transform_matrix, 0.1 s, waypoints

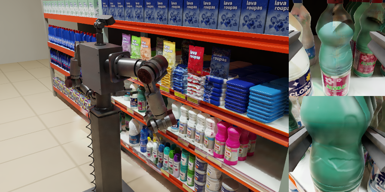R 400 -10 172, 75 65 -9, 65 -76 -1, 63. L 359 236 204, 100 -5 -8, -5 -100 1, 81. Camera -766 -1443 892, 55 76 -34, 81 -59 0
right matrix: 0.076 0.652 0.754 0.400 0.054 -0.758 0.650 -0.010 0.996 -0.009 -0.092 0.172; gripper: 0.063
left matrix: 0.083 -0.054 0.995 0.359 0.003 -0.998 -0.055 0.236 0.997 0.007 -0.083 0.204; gripper: 0.081

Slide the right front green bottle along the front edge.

right matrix: 0.078 0.619 0.782 0.401 0.052 -0.785 0.617 -0.037 0.996 -0.007 -0.093 0.172; gripper: 0.022
left matrix: 0.090 -0.058 0.994 0.358 -0.002 -0.998 -0.058 0.236 0.996 0.003 -0.090 0.202; gripper: 0.082
